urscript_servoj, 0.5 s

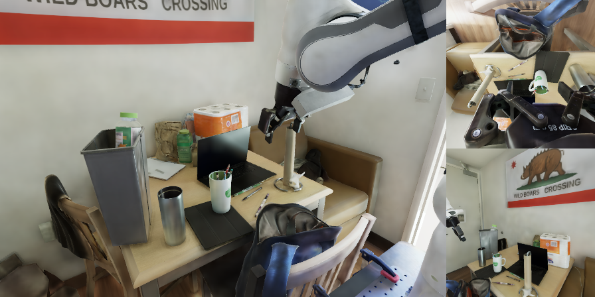R joints 0 -43 13 -156 -7 131 18, 397 50 387, 33 -18 -93, 11 98 -15, 88. Camera -49 512 597, 80 -49 -36, -53 -85 -3
servoj([0.0030, -0.7446, 0.2331, -2.7166, -0.1306, 2.2865, 0.3149])
rq_move(0)

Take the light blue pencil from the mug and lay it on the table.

servoj([0.0957, -0.5261, 0.0164, -2.8115, -0.1850, 2.8562, -0.0774])
rq_move(56)
